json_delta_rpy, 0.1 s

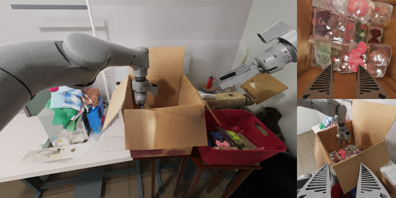R 486 -270 452, 28 67 -68, 89 -45 -8, 88. L 621 72 162, 0 1 -100, -98 -19 0, 72. Base. Camera 49 27 653, 84 0 -54, 0 -100 -1

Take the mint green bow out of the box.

{"right": {"grip": 0.75}, "left": {"grip": 0.61}, "base": {"forward": 4.7, "left": -1.3, "turn_left": 0.0}}
